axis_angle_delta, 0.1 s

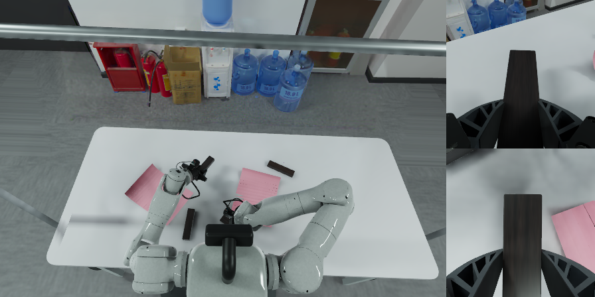R 236 -43 97, 14 21 -97, 82 -58 0, 35. L 539 114 96, 64 -43 -64, -56 -83 1, 35. Camera -117 31 1277, 55 -1 -83, 2 -100 3

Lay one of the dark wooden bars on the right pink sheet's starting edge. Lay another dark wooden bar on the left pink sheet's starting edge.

right position: 3.1 -3.7 -0.6; rotation: 0.00 0.00 1.00 5.5; gripper: 2.2
left position: -5.3 4.0 -0.7; rotation: 0.09 -0.12 0.99 0.4; gripper: 2.2
